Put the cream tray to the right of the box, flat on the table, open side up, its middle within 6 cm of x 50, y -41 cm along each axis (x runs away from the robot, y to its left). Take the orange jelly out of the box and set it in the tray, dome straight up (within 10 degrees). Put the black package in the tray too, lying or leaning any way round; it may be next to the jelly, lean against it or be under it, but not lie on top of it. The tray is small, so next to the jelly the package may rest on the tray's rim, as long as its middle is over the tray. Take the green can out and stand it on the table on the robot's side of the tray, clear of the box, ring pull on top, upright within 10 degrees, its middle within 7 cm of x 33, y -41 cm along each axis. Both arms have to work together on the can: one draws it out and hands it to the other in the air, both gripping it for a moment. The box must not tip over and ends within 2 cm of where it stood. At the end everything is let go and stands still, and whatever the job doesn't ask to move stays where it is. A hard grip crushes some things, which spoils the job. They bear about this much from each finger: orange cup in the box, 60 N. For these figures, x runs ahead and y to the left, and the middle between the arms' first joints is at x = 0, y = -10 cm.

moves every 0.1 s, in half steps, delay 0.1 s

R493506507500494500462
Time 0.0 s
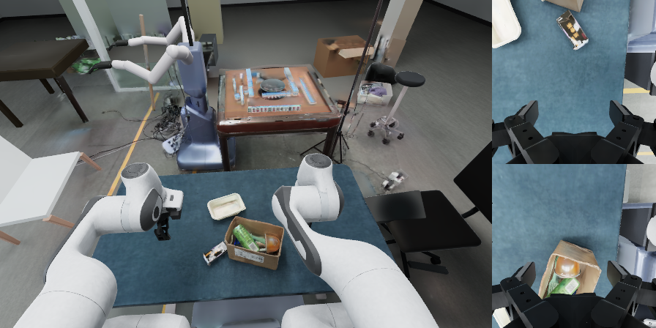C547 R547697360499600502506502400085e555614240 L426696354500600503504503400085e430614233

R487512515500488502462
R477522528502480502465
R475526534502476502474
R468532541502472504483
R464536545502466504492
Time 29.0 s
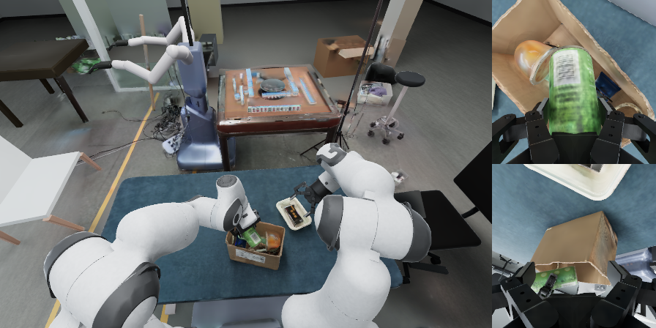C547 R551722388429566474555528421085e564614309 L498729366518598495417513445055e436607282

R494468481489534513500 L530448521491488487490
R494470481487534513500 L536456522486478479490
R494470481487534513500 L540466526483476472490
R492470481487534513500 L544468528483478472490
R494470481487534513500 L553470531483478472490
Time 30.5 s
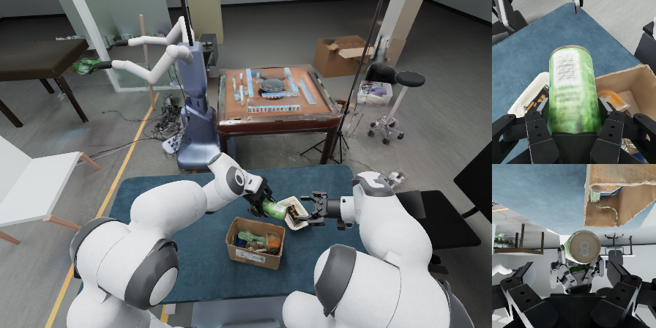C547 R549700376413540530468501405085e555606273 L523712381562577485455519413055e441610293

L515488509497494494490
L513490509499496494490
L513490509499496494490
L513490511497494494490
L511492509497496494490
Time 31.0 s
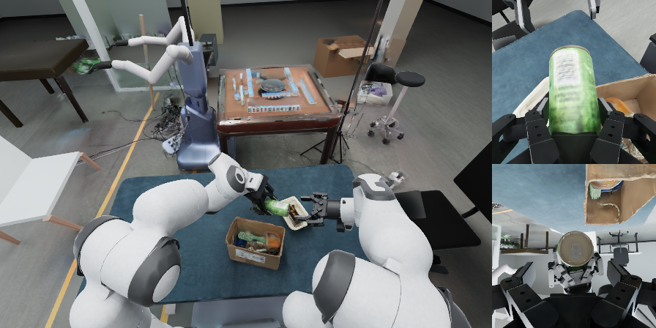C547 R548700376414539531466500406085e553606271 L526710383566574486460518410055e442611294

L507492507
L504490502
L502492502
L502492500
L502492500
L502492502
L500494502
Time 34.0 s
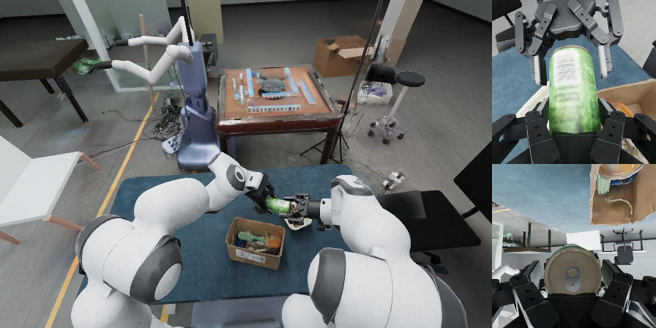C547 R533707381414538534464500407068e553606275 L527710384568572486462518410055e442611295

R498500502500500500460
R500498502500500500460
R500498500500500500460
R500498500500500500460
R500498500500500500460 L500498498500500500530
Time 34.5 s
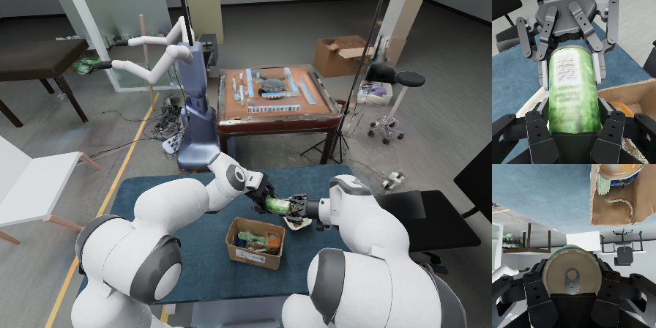C547 R532707382414538534464500407054e553606275 L527710384568572486462518409055e442611294

L500498498500500500530
L486484503500500500530
L471474507500500502523
L451464507500500502515
L447458503500500502506
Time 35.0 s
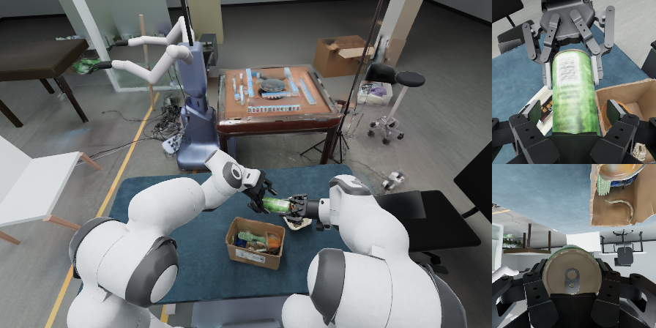C547 R532707382414538534464500407054e553606275 L524705384568572486462519409082e440610293

R510500501497500494490 L456476494505510509500
R520502502495500487490 L467496487511522515500
R538506506492500477490 L479512486514528519500
R548508505489500473490 L481512488516530520500
R558510507485500466490 L483512488514526517500
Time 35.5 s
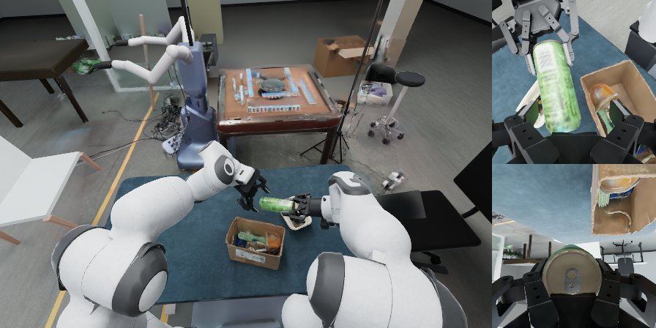C547 R538708382419549532464500407054e552606273 L515701382558580482446521419085e437609288

R558508507485500464490 L487510489511520513500
R556514503485500462490 L487514489511518513500
R555520497485500462490 L485514489511520513500
R551528491485498462490 L487512489511520513500
R547530488485500462490 L487512489511518513500
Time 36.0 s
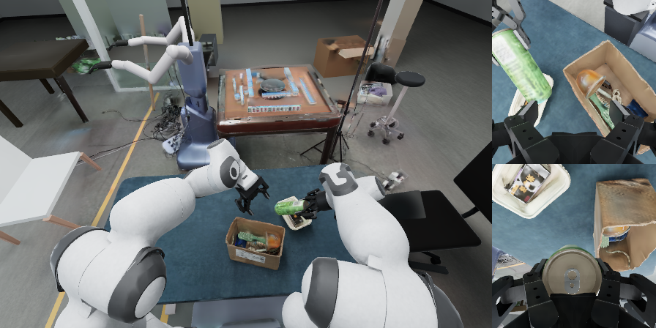C547 R553712382440577523464500407054e549606272 L512703378544588481428522434085e437608287

R540534482485500462490 L487512489511518513500
R538540476487500463490 L487512489511518511500
R529544471485500462490 L490508497507510507500
R523546470485500462490 L496506502
R511544469485500462490 L498504504
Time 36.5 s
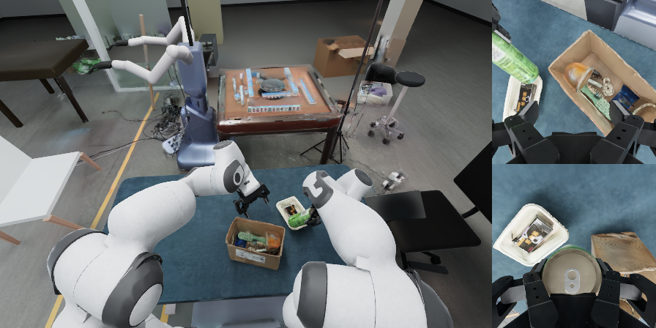C547 R563722377469595511464499407054e546606271 L509705375534592482419520445085e437608285

R505542466487500463490 L498504502
R498544462488500461490 L498504502
R489542463488500461490 L498504502
R487542465487500463490 L500502502
R491536469489500467490
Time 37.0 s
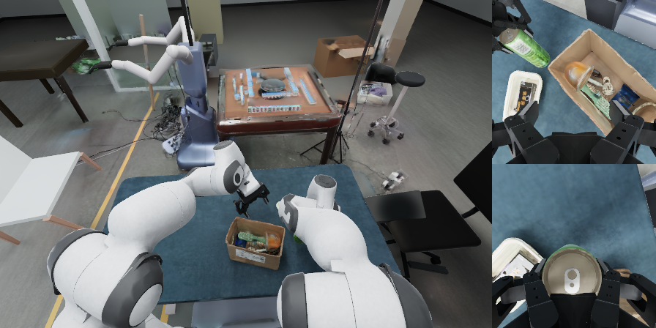C547 R562734367503600498464499407054e539607270 L509705375534592483419520446085e437608285

R496526480492498477490
R497520490495498485490
R498518496495500487490
R498520496497500492490
R496520500
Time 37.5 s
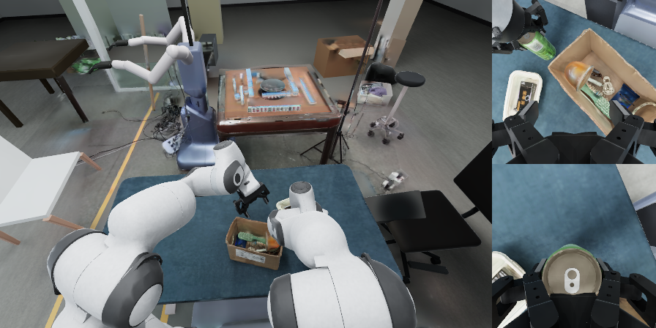C547 R560740361520598491463499407054e536608273 L509705376534592483419520446085e437608285

R502518502
R502518502
R498514502
R498512502
R500516502
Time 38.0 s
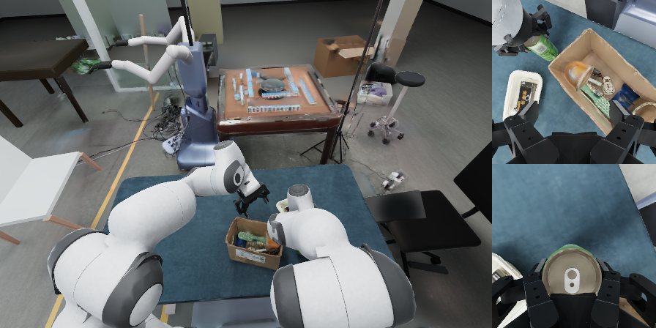C547 R560744361520597491463499407054e537607277 L509705376534592483419520446085e437608285

R502516502
R500510504
hold
R498500502502498498531
R500502502500498498531
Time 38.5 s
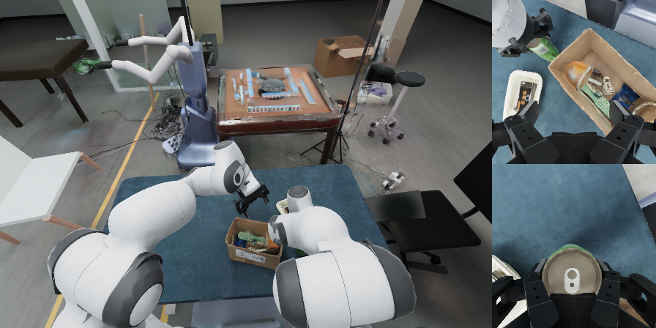C547 R560746361520597491463499407054e539607279 L509705376534592483419520446085e437608285

R500502500500498500531
R500502500500500500524
R498502500500500502515
R498502500500498500507
hold
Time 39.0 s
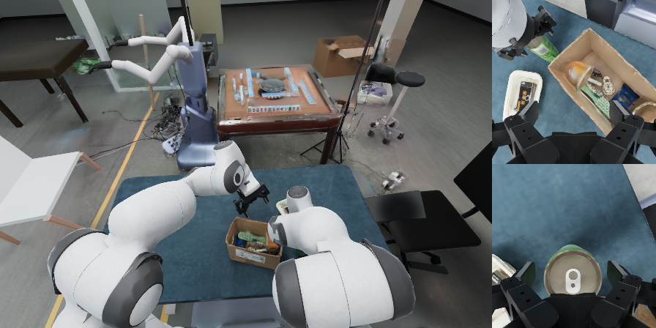C547 R560746362521597492464500407085e538607279 L509705376534592483419520446085e437608285

hold
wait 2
R502488500
R500476500
R500452498
R498440498
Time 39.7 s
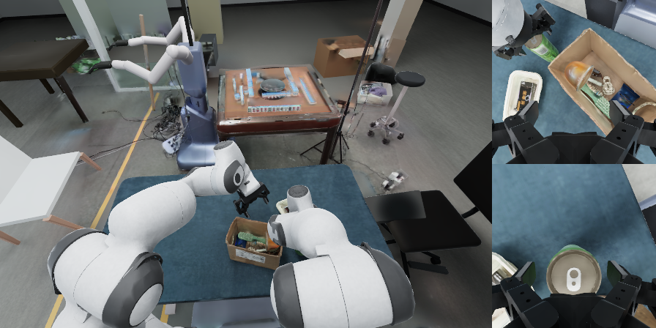C547 R560743362521597492464500407085e537608276 L509705376534592483419520446085e437608285

R505432492 L500510496502506504500
R509432487 L501520490505510507500
R518434476 L504534484509516509500
R523438470 L502542482511520511500
R529448465 L502552476515524515500
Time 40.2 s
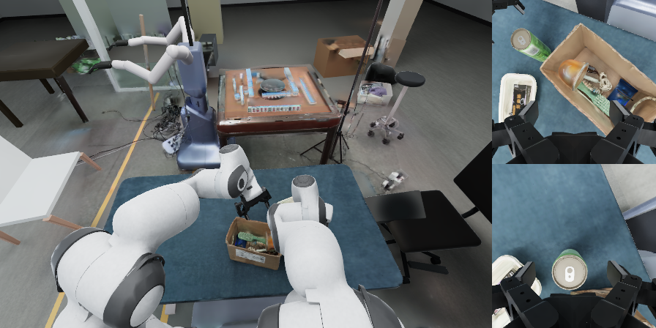C547 R564726359522597492464500407085e530611260 L509710373527595484413517454085e438608285

R534454461 L504556476516528518500
R538460457 L505560472518528520500
R540462456 L502560474516528520500
R541464454 L502540484513520511500
R543464454 L501524490507510507500
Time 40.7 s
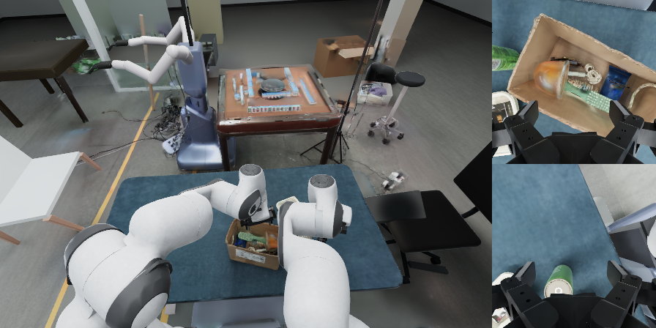C547 R574715349521597492464500407085e525617245 L510724367508599493402506480085e441609286

R543464454 L496512496506508505500
R542466456e492524461 L499514492506508505500
R540474458e493522467 L503516490506508505500
R534482461 L501516494504506504500
R527490468 L500512496502504502500
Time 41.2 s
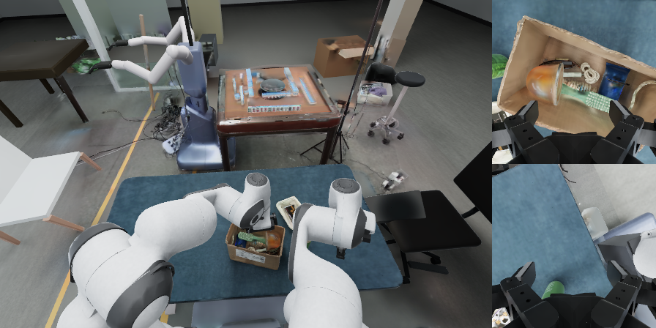C547 R585707338521597492464500407085e521623236 L510729365503600497401502488085e442609286

R520492478 L500512496504506502500
R514496483 L501516492506508505500
R509496485 L503512494504506502500
R511496485 L502504498
R511496487
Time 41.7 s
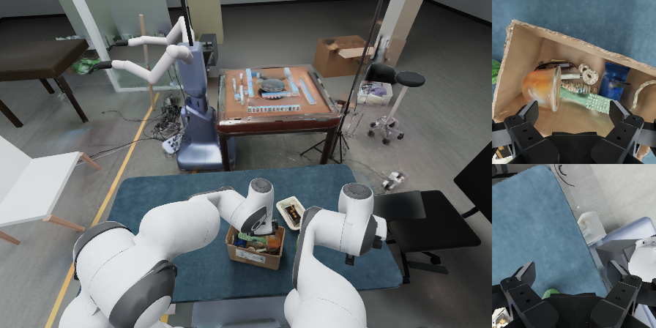C547 R590706333521597492464500407085e519626234 L510732363500600500400500493085e443609286

R509496487
R507498489
R507496489
R507498489
R507496489
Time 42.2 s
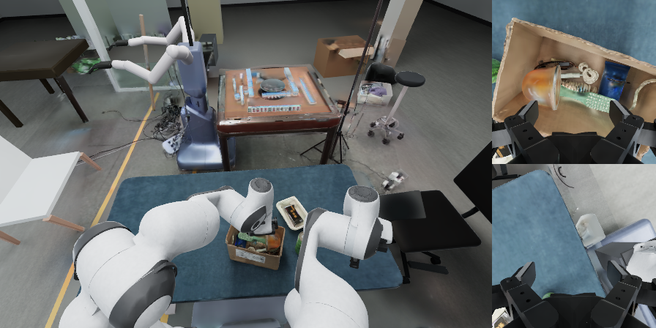C547 R592705330521597492464500407085e518627233 L510731364500600500400500493085e443609286

R503498494
hold
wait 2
L500512500
L500524500
L500536500
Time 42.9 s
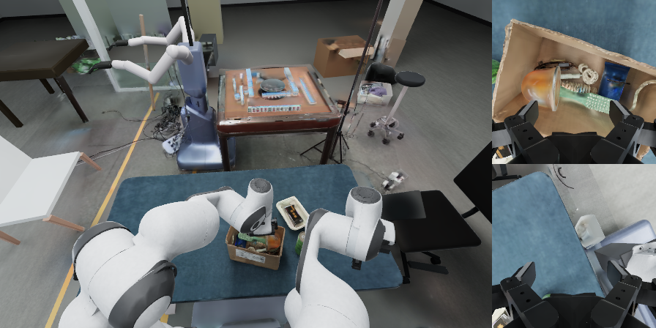C547 R593705329521597492464500407085e517627233 L510732363500600500400500493085e443609287

L502536502
L502540502
L502548504
L500544504
L502534504
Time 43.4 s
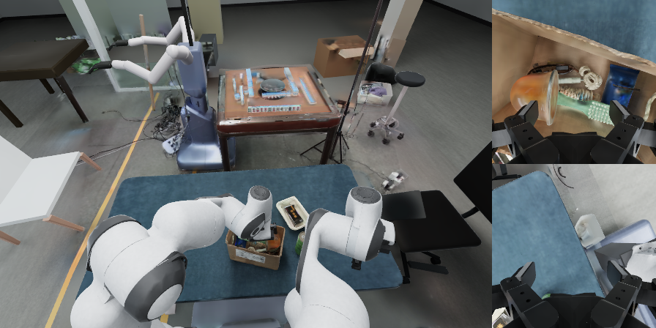C547 R593705329521597492464500407085e517627233 L510743363500600499400500493085e446611291

L496512504
L490510501
L478512502
L470514503
L464516503
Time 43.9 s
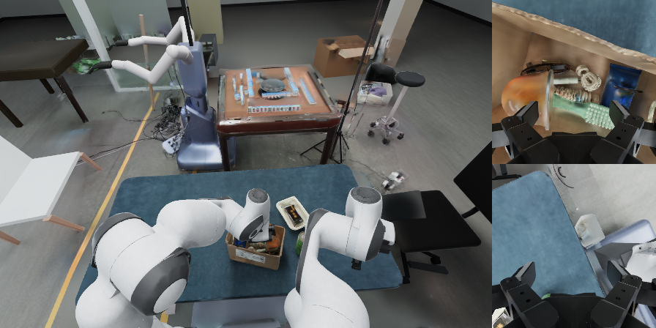C547 R593705329521597492464500407085e517628233 L508747364500600500400500493085e447612293

L464516501
L464516501
L464514501
L480498502
L496482502
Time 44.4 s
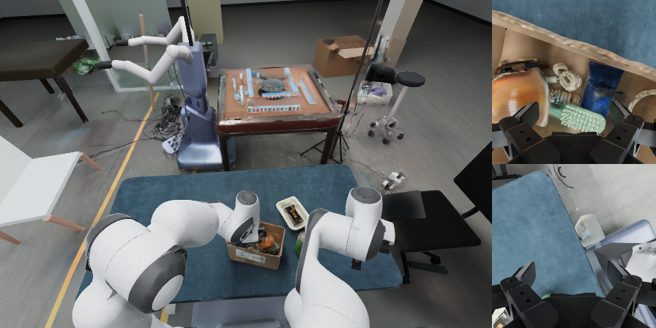C547 R593705329521597492464500407085e517628233 L498750364500600500400500493085e445611293

L510466497
L511466493
L530456485
L548446478
L536462483
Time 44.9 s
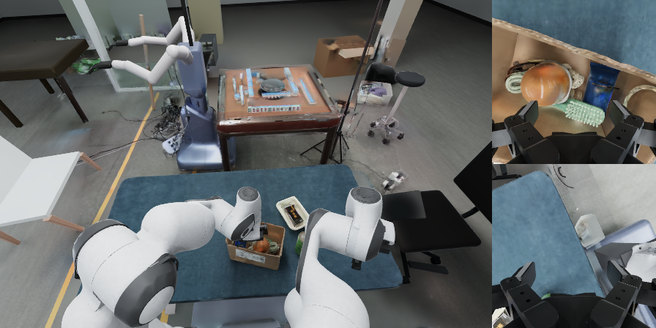C547 R593705329521597492464500407085e517628233 L502741362500600500400500493085e443609288

L508488497
L491510505
L500506502
L504500498
hold
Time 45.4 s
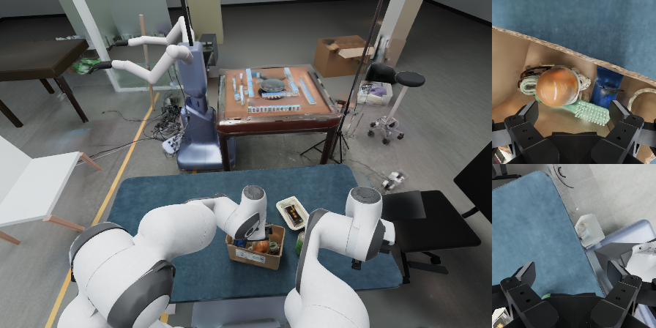C547 R593705329521597492464500407085e517628233 L505738361500600500400500493085e442609286

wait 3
L508510501500492504500
L516518502500486504500
L532534505499480508500
L540544506499472510500
L538554506499474510500
